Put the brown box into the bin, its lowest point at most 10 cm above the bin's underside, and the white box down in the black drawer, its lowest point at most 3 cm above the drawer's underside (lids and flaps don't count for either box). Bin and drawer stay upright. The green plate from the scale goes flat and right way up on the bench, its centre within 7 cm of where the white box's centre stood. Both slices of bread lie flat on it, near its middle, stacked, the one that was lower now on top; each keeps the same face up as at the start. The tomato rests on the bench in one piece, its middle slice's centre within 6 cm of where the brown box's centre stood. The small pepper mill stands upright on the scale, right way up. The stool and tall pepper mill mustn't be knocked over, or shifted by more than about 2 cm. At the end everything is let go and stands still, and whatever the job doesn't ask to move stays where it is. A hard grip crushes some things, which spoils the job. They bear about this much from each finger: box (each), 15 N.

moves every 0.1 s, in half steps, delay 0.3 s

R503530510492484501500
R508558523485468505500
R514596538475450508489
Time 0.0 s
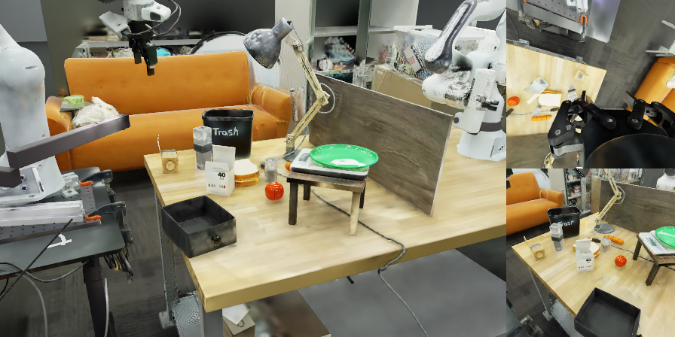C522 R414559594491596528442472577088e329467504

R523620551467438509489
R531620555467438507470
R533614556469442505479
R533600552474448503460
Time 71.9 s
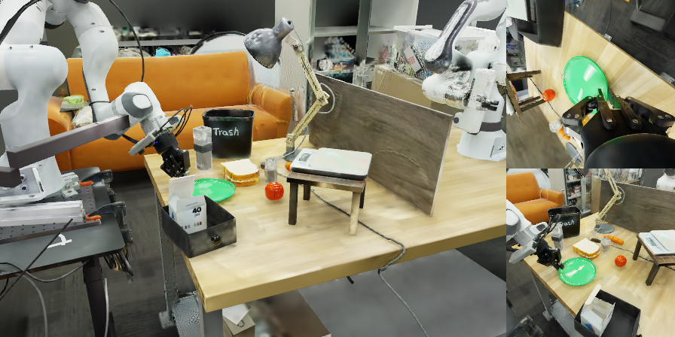C522 R448643561546582466434557549019e355503591

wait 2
R489484507
R478468514
R480438522502504502500
R483414530508510505500
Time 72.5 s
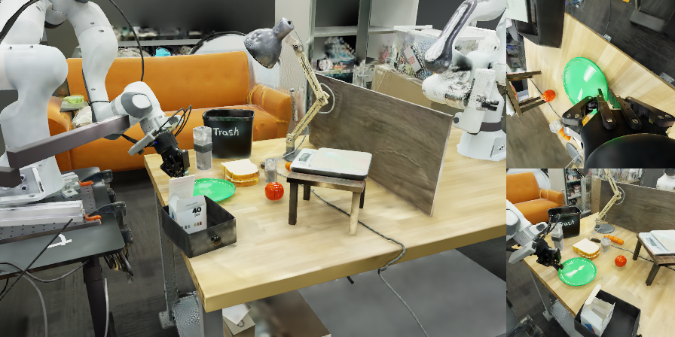C522 R448643560546582466434557549019e354502591

R523406528517520508500
R560406524527528513500
R595414518534532518507
R623418518540536518507
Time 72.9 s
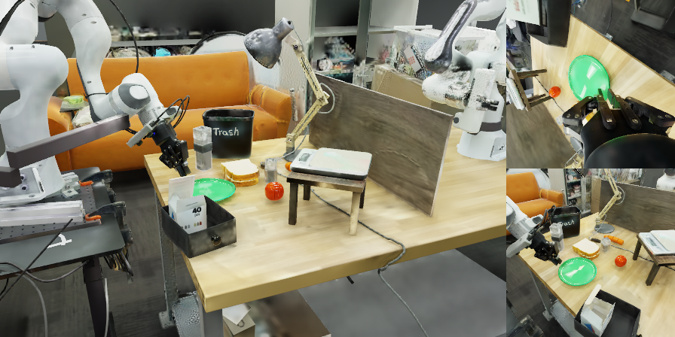C522 R448634564547581466436558551019e350496586

R642430522545538515505
R652440529547540511500
R655464536548540505511
R657484538546542501511
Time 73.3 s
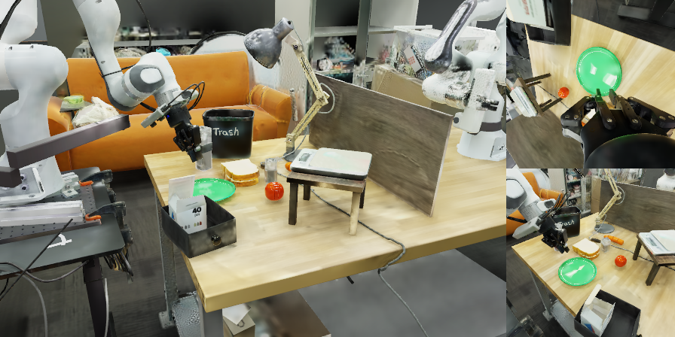C522 R460622565538588471444547568026e361483573

R655506536542542498520
R653526534540544498512
R648540531536542498519
R642554528532540497510
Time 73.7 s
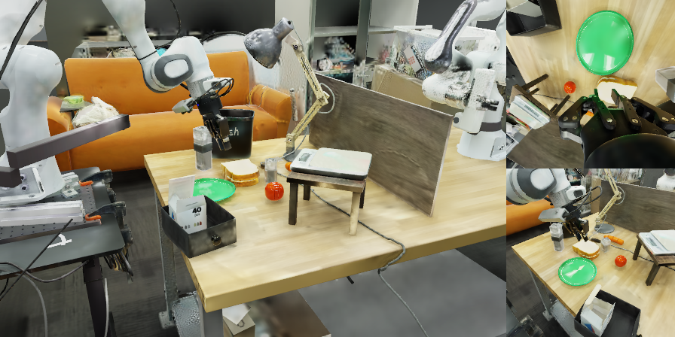C522 R482615567532594487462525589038e379478559

R612566525524532500509
R586572523518524502500
R552566519510514503500
R526558517504506504500
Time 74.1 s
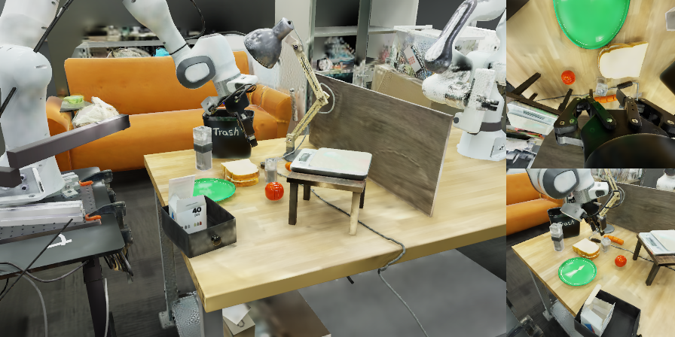C522 R503613570535594500484506598059e392483555

R511550515
R503546512
R501544510
R499544508
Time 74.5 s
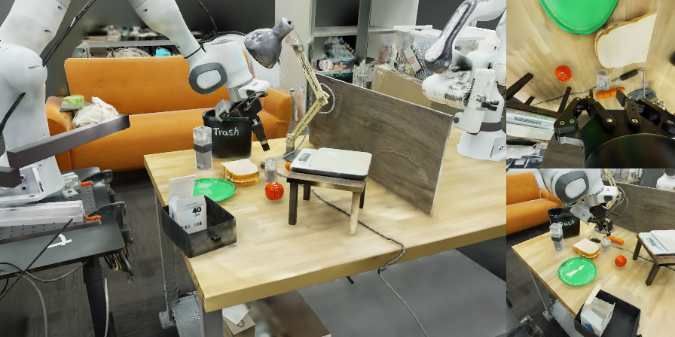C522 R512616571536593503491501600059e399488555

R502540504
R502530502
R504516500
hold
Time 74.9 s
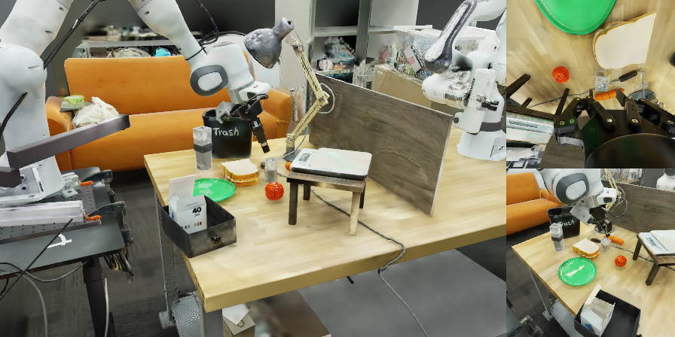C522 R512619572535594503491500600059e400490556

R500494502
R498492502
R494494499
R494494499
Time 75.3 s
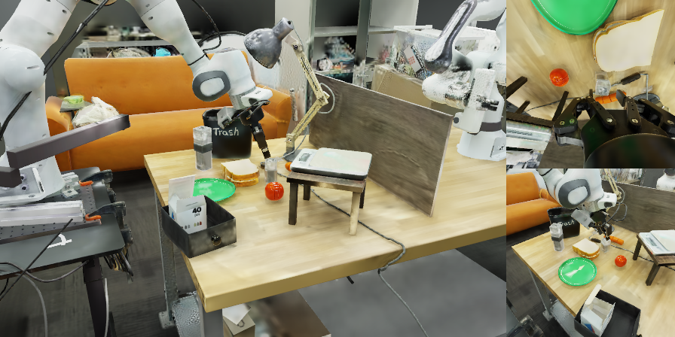C522 R512623572534594502491501600059e402493557

R492494499
R492494499
R494494499
R494496499
R494496497
R492498497
R494498497
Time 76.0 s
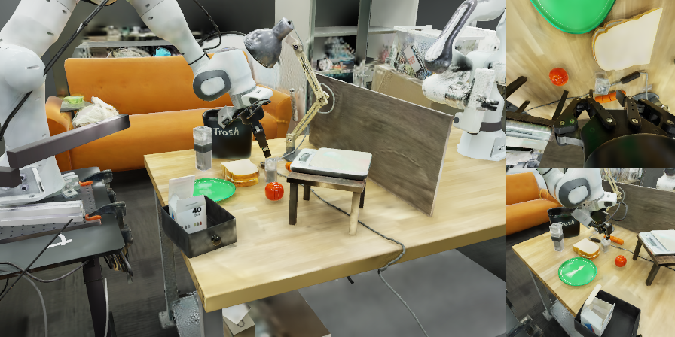C522 R513622573534594503491500600059e402492557

R496500498
hold
hold
hold
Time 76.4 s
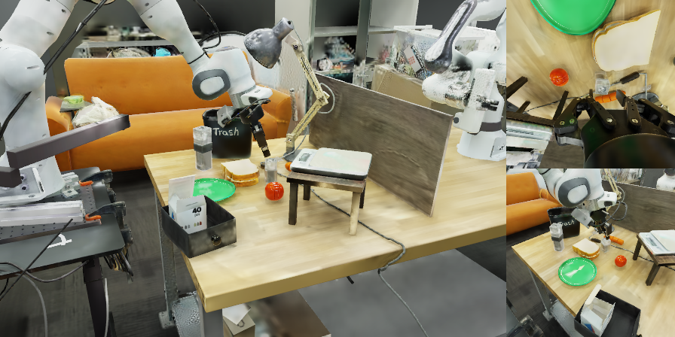C522 R512622572533594503491500600059e402492557

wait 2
R508518503500502498500
R514534501
R516540502
R522546500
R530546499
R536542502
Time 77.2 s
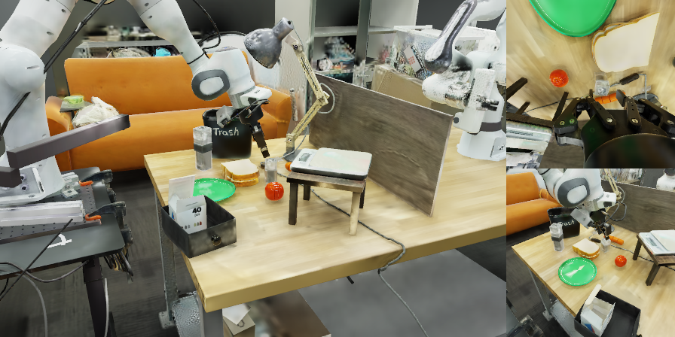C522 R511623573533594503491500600059e402492557

R538540502501502494500
R538536502501502494500
R536534502501502494500
R536534502501502494500
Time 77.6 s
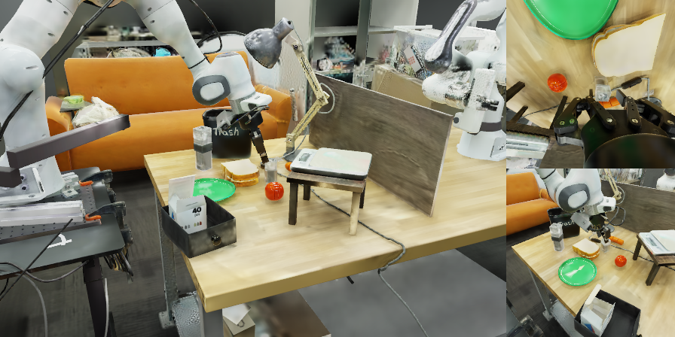C522 R511627572532595502492500600059e403494557

R534534501501502494500
R532528501501502494500
R530522501501502494500
R528518501501502494500
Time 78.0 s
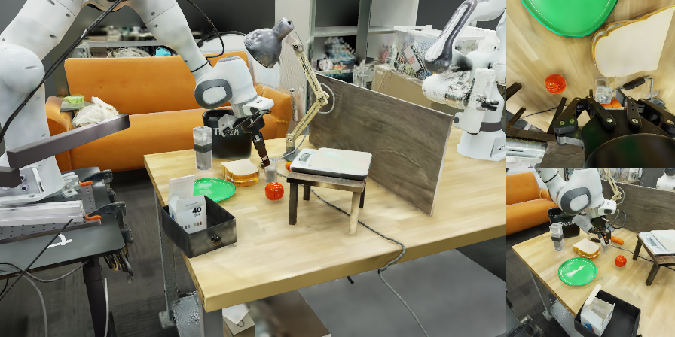C522 R512630573531595502492500600059e405497558

R526516503501502494500
R524516500501502494500
R524516500501502494500
R520516500501500494462
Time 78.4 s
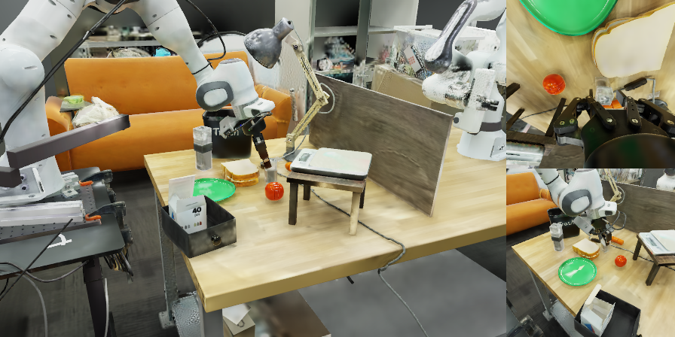C522 R513631573531595502492501600059e406498558

R516512500500500496462
R508506501500500498466
R504500500500498500476
R500498502500498500482
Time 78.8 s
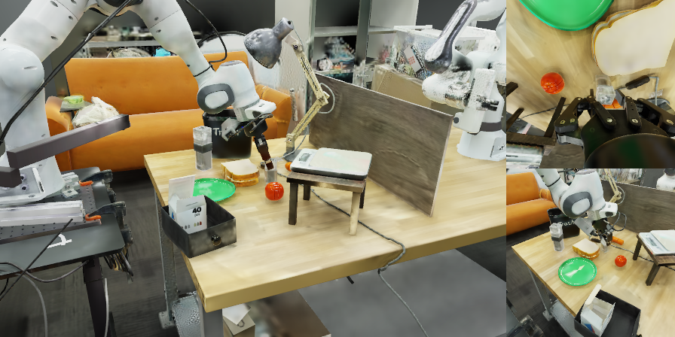C522 R515633573534594502493500600050e408500558

R498498500500498500482
R496498500500498500483
R496498500
R496498500
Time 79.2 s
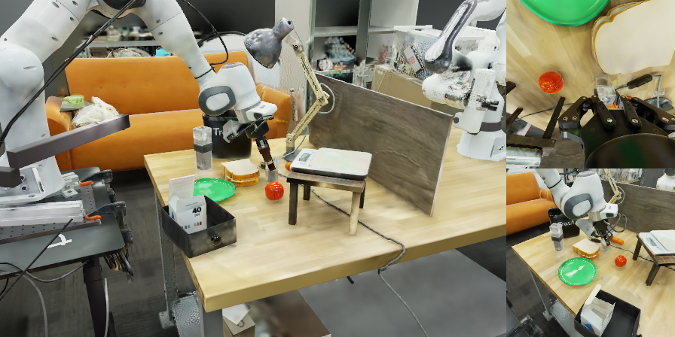C522 R517634573534594502493500600038e408502559

R496498500
R496498500
R496498500
R496498500
